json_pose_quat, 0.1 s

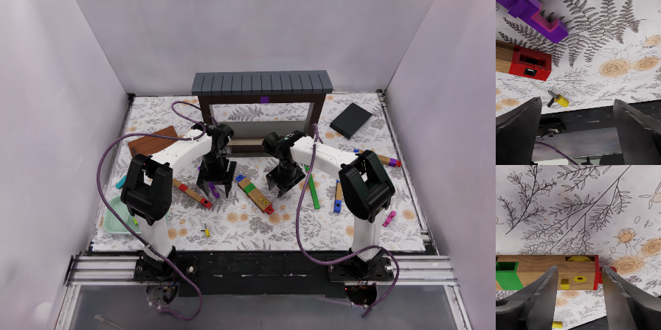R 256 -57 52, 1 0 -100, -77 -64 0, 39. L 239 146 78, -13 -6 -99, -13 -99 8, 65. Camera -179 23 949, 51 2 -86, 0 -100 -2
{"right": {"position": [0.256, -0.057, 0.052], "rotation": [0.001, 0.906, -0.423, 0.004], "gripper": 0.039}, "left": {"position": [0.239, 0.146, 0.078], "rotation": [0.036, 0.995, -0.067, -0.063], "gripper": 0.065}}

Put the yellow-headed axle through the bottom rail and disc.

{"right": {"gripper": 0.040}, "left": {"position": [0.216, 0.193, 0.089], "rotation": [0.011, 0.959, -0.282, -0.041], "gripper": 0.050}}
